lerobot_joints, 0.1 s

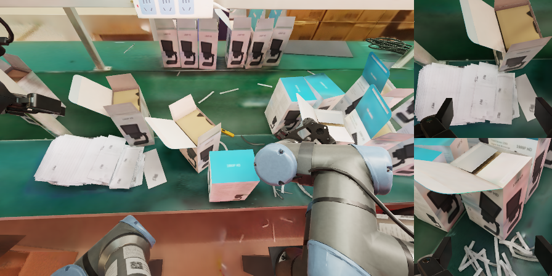R joints -25 -56 -129 -115 46 138, 348 -322 263, 48 -62 -62, -84 -53 -11, 87. L joints -46 -53 -110 -85 71 40, 371 375 419, 48 1 -88, 0 -100 -2, 88. Camera 73 2 755, 54 -4 -84, -4 -100 2
{"right_j1.pos": -24.9, "right_j2.pos": -56.4, "right_j3.pos": -129.2, "right_j4.pos": -115.1, "right_j5.pos": 45.9, "right_j6.pos": 137.8, "right_grip.pos": 99, "left_j1.pos": -45.7, "left_j2.pos": -52.7, "left_j3.pos": -110.4, "left_j4.pos": -84.7, "left_j5.pos": 71.0, "left_j6.pos": 40.0, "left_grip.pos": 100}

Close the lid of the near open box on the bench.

{"right_j1.pos": -32.9, "right_j2.pos": -62.3, "right_j3.pos": -128.5, "right_j4.pos": -102.8, "right_j5.pos": 42.2, "right_j6.pos": 127.6, "right_grip.pos": 100, "left_j1.pos": -45.7, "left_j2.pos": -52.7, "left_j3.pos": -110.4, "left_j4.pos": -84.7, "left_j5.pos": 71.0, "left_j6.pos": 40.0, "left_grip.pos": 100}
